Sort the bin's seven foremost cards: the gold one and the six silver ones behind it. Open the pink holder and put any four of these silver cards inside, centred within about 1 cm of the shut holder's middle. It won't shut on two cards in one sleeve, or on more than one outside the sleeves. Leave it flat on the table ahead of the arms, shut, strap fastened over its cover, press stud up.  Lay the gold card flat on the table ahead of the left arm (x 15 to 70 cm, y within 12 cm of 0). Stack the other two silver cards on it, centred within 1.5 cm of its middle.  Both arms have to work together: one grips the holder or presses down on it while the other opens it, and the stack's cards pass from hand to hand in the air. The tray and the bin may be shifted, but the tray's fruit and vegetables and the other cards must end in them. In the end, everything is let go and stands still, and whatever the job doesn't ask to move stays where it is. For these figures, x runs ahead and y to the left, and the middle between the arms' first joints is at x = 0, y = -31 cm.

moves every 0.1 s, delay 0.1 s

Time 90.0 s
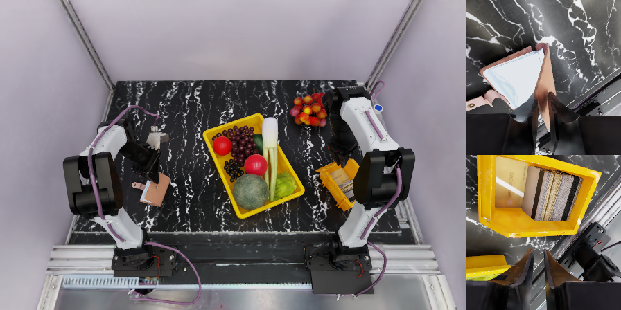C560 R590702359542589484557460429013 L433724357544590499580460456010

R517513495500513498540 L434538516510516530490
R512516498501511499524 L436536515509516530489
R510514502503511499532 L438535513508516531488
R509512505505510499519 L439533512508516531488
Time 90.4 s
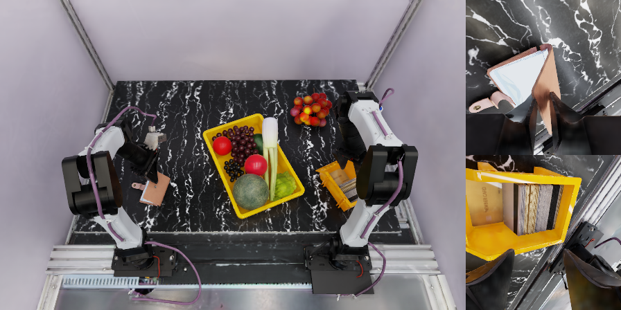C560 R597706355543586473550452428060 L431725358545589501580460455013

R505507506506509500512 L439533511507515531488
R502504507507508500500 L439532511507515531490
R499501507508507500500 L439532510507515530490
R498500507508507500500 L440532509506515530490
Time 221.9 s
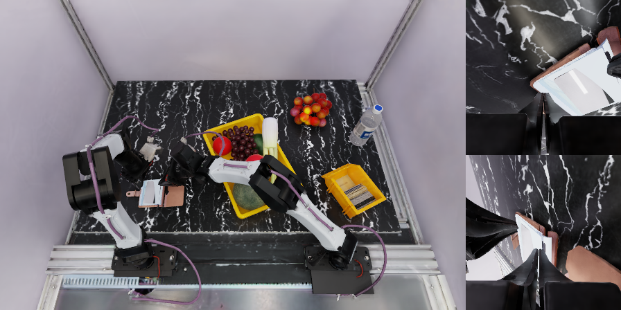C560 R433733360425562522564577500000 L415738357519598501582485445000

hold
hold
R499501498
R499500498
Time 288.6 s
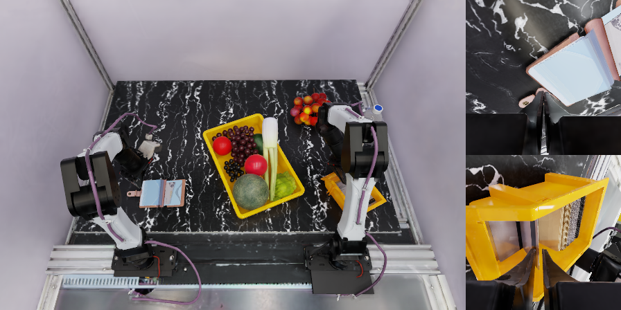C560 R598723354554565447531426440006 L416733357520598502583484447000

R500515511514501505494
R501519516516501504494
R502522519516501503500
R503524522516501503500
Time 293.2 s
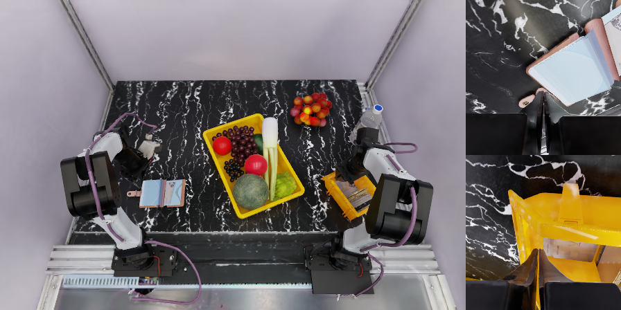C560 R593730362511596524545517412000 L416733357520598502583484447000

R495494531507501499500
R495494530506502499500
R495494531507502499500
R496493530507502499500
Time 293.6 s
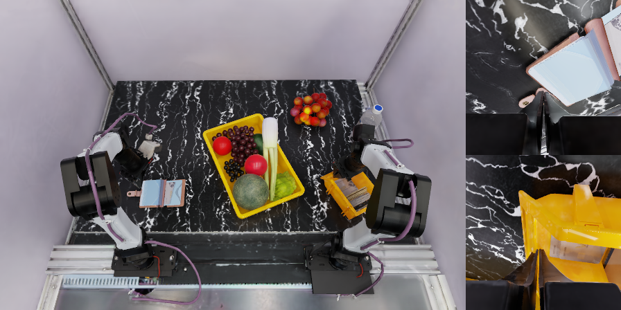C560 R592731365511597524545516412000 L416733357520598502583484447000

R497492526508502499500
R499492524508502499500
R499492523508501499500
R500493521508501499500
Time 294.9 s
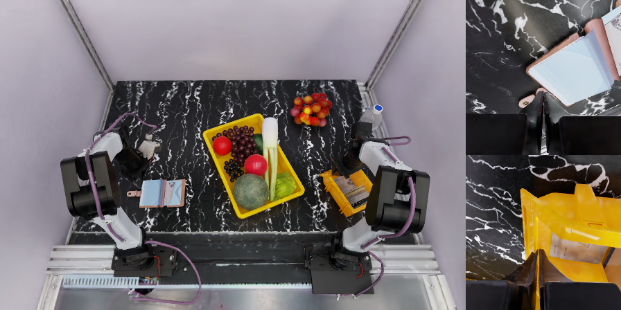C560 R591731367511596524544517412000 L416733357520598502583484447000

R501496512506500500500
R501496509505500500500
R500497505503500500500
R499498502
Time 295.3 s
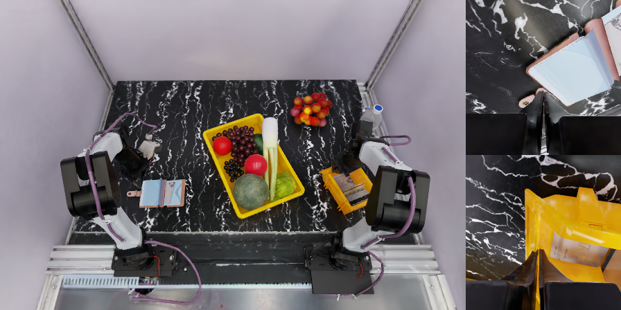C560 R592730370512595528544521413000 L416733357520598502583484447000

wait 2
R499501498
R499501498
R499501498
R499501498
R500501498
R500501498
R500501498
R503502496499504500500
R507503495498507500500
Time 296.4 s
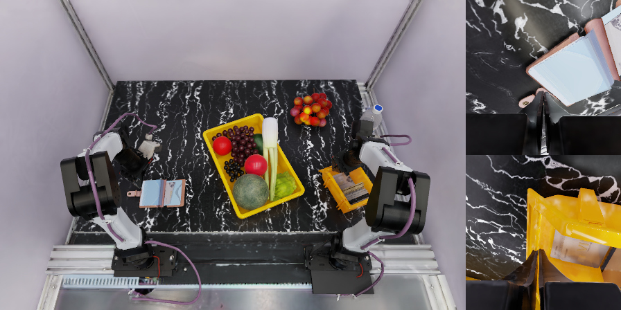C560 R592729370512595530544522413000 L416733357520598502583484447000

R509505493498508500500
R511507492497509499500
R511509491496507499500
R509510491496504498500
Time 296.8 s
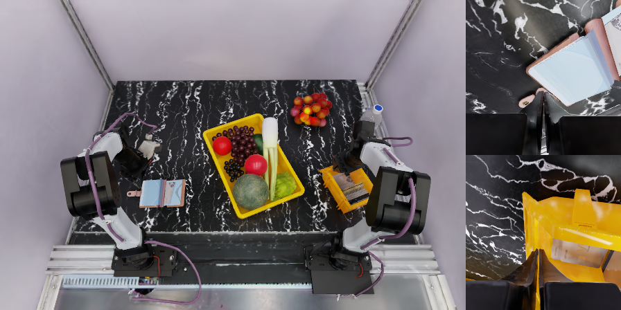C560 R593730370512595530538523411000 L416733357520598502583484447000

R509512491496503498500
R509514490495502497500
R508512491495502497500
R508510492495501497500
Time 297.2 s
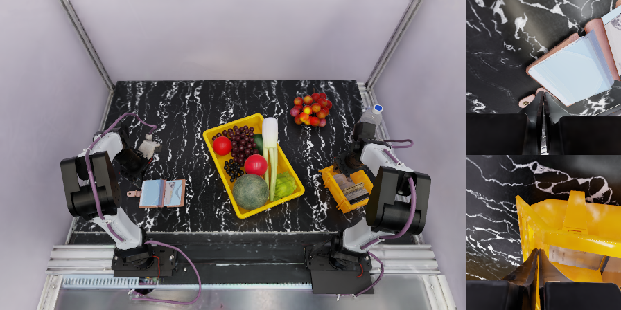C560 R594731370513595529537523410000 L416733357520598502583484447000

R508510492495501497500
R507510491495501497500
R507510491495502498500
R507510491495502498500
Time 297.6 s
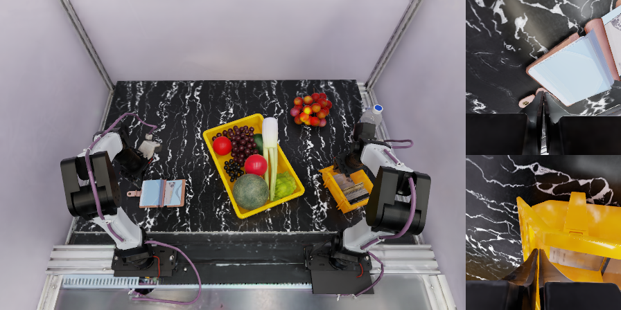C560 R594731370513595530537523410000 L416733357520598502583484447000

R507508492495501498500
R505507493496501498500
R502504495497500499500
R500502496
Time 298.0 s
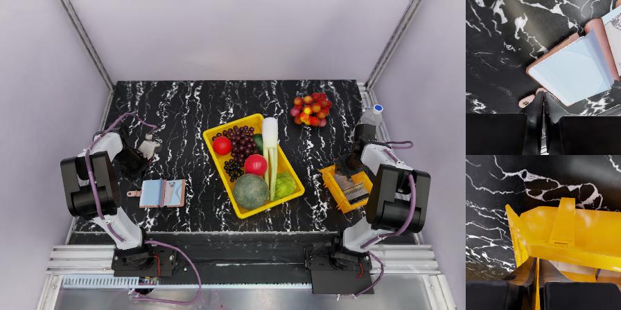C560 R596733368515595527535520409000 L416733357520598502583484447000

R499501498
R499501498
R499500498
hold
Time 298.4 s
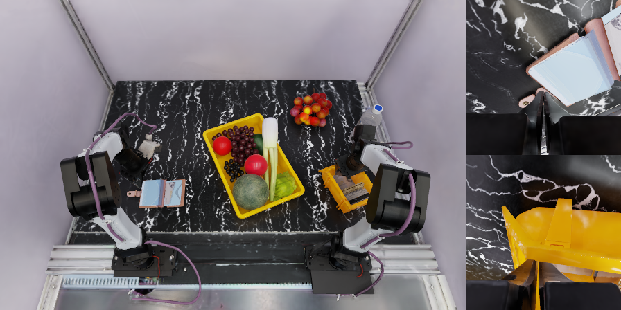C560 R596733368516595526535519408000 L416733357520598502583484447000

hold
hold
hold
hold
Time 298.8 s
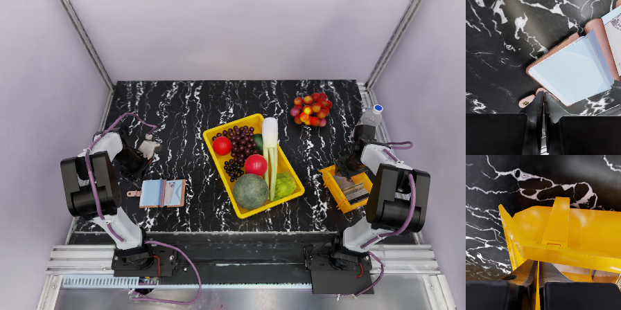C560 R596733367515596525536518408000 L416733357520598502583484447000

hold
R500501502
R500503501
R500505501
R500506501
R500508501
R500508502
R500506504
R501503504
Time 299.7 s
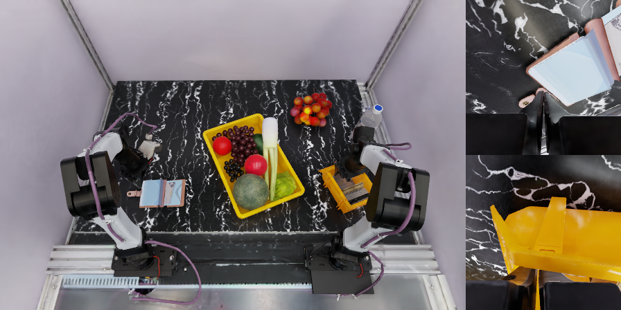C560 R595735366515596524536517408000 L416733357520598502583484447000

R501502505
R501501504
R501501504
R500501503
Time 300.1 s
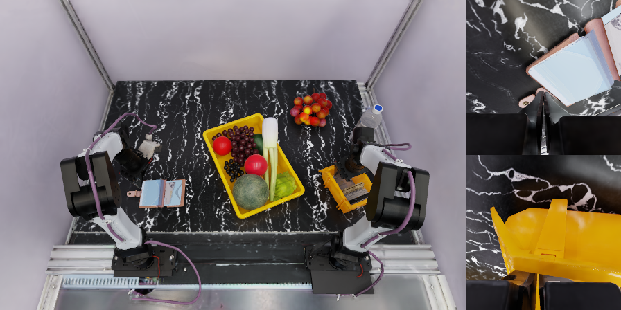C560 R595736367515596524536517408000 L416733357520598502583484447000

R500501503
R500501502
R500501502
hold
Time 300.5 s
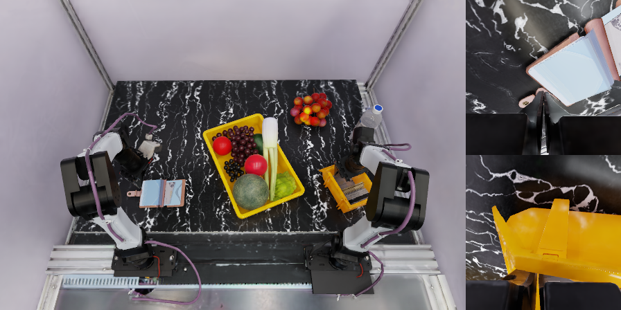C560 R596736367515595525536518408000 L416733357520598502583484447000

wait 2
R500501498
R501502497
R502502495
R502502492
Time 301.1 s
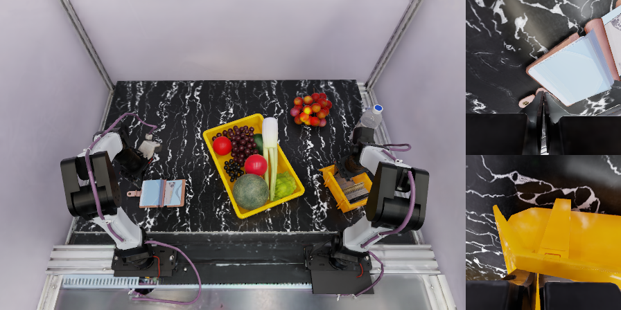C560 R596736368516595526536519409000 L416733357520598502583484447000

R502502490
R502502488
R502500487
R502499486496500501500
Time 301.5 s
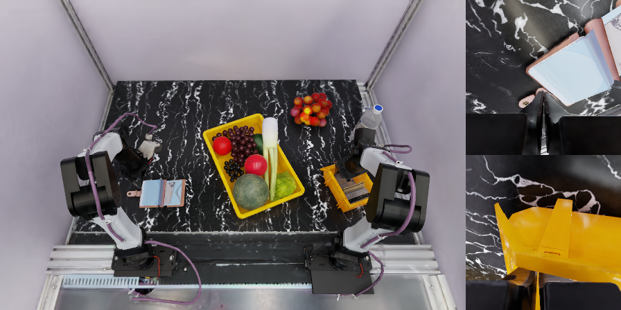C560 R596736368516594529536522409000 L416733357520598502583484447000

R501496485496500500500
R501494484496500500500
R500490483496500500500
R500487483496500500500
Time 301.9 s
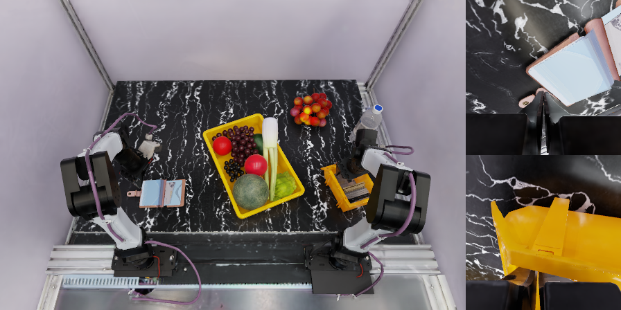C560 R597736367516595528535521409000 L416733357520598502583484447000

R500483484497499500500
R500481483497499500500
R501480483497499500500
R501479485
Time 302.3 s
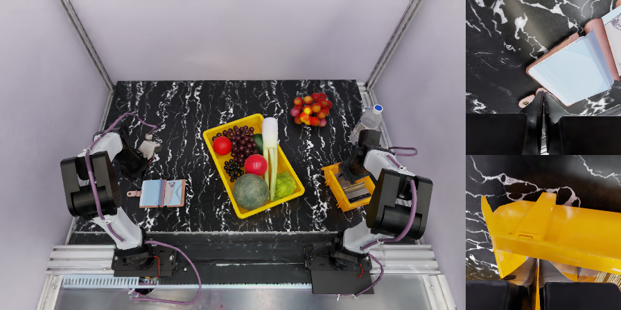C560 R598733364516595526535520408000 L416733357520598502583484447000

R501479486
R502479487
R502480488
R501481489
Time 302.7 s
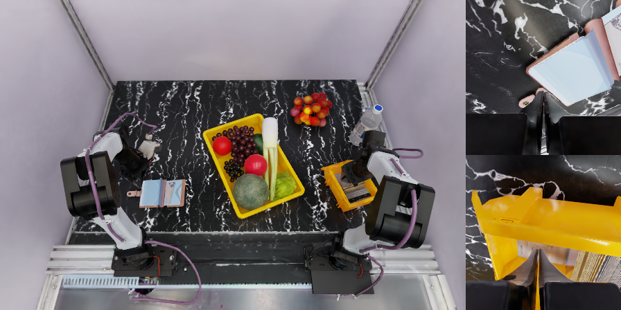C560 R599731360516595525535518408000 L416733357520598502583484447000

R500482490
R499483490
R499485490497498500500
R499487490494498499500
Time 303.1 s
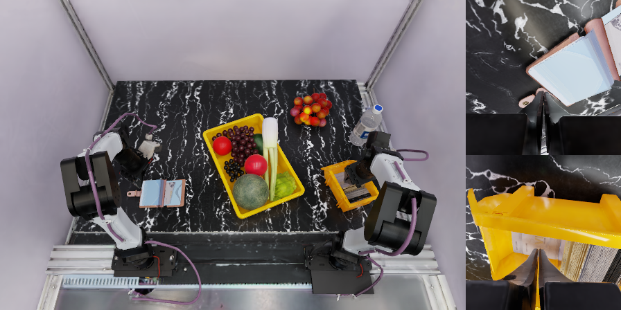C560 R600728358517595525535518408000 L416733357520598502583484447000

R499489490489498497500
R502489492486499495500
R504491491483499493500
R503494488481499492500
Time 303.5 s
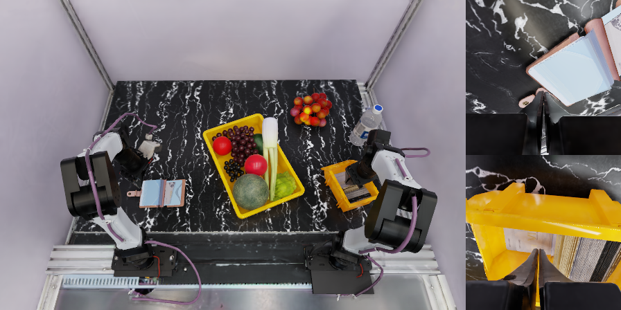C560 R601728356517597517536510407000 L416733357520598502583484447000

R503494485482500491500
R504493485482501491500
R505492486484502492500
R505491486485502492500
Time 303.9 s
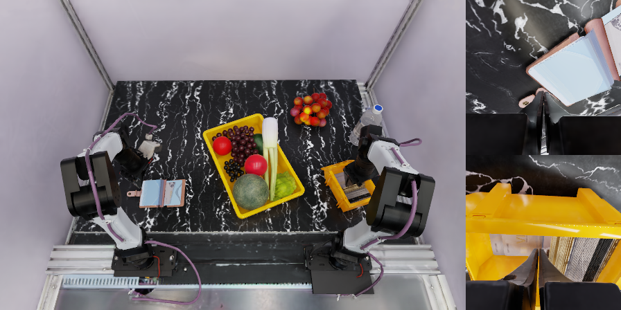C560 R601729354523597502538493408000 L416733357520598502583484447000

R505490486489501494500
R504489484492501494500
R504489484493501495500
R504489483494501496500
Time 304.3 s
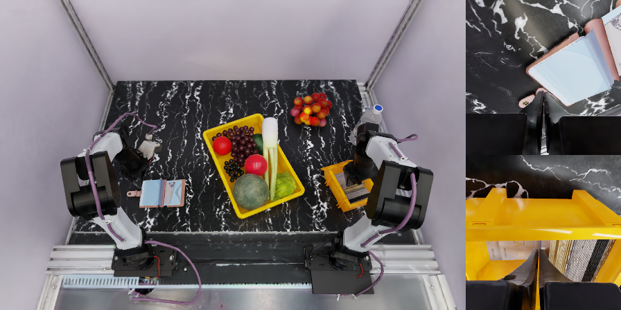C560 R602729353525597497537487408000 L416733357520598502583484447000

R504489484494500496500
R503489484494500496500
R501490487494500496500
R500489489494500496500
R499489493494500496500
R499489497494501496500
R499489497494500497500
R499489497495500497500
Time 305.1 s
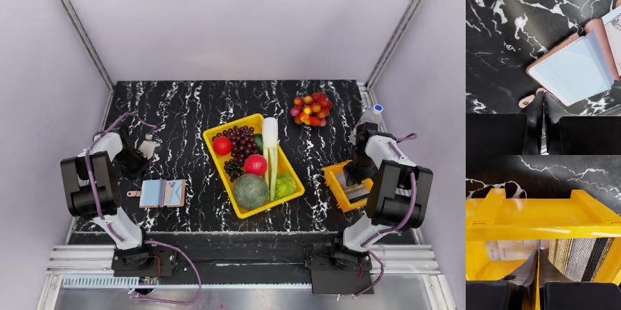C560 R602729353526596495537485408000 L416733357520598502583484447000

R500489496497501497500
R500488497497501497500
R500488497497501497500
R500488497497500497500
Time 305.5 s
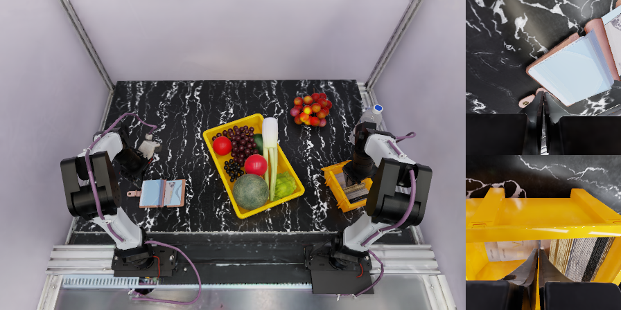C560 R602729353526596494536484408000 L416733357520598502583484447000

R500491496498500497500
R500494495
R500497496
R500497498
